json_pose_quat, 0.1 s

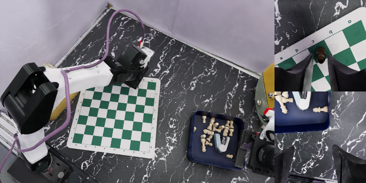R 355 -253 157, 31 10 -95, 31 -95 0, 69. L 447 206 36, 54 -2 -84, -5 -100 -1, 26. Camera 143 -8 768, 33 22 -92, 54 -84 -1
{"right": {"position": [0.355, -0.253, 0.157], "rotation": [0.026, -0.974, -0.153, -0.163], "gripper": 0.069}, "left": {"position": [0.447, 0.206, 0.036], "rotation": [0.002, 0.959, -0.023, 0.284], "gripper": 0.026}}

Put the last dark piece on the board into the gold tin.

{"right": {"rotation": [0.026, -0.974, -0.153, -0.162], "gripper": 0.070}, "left": {"position": [0.449, 0.206, 0.038], "rotation": [0.003, 0.958, -0.023, 0.287], "gripper": 0.000}}
